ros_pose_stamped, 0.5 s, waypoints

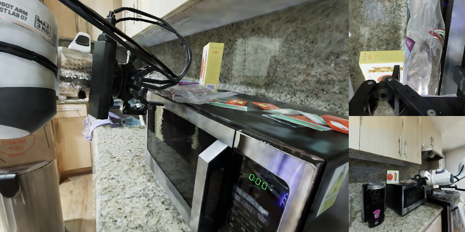R 606 -151 314, 96 -25 -14, -13 4 -99, 76. Camera 315 -465 366, 70 66 -28, 70 -71 7
pose: {position: {x: 0.6061, y: -0.1505, z: 0.3143}, orientation: {x: -0.458, y: 0.599, z: -0.519, w: 0.402}}
gripper: {position: 0.0756}

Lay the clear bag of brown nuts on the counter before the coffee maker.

pose: {position: {x: 0.6053, y: -0.1510, z: 0.3138}, orientation: {x: -0.461, y: 0.598, z: -0.520, w: 0.399}}
gripper: {position: 0.0123}
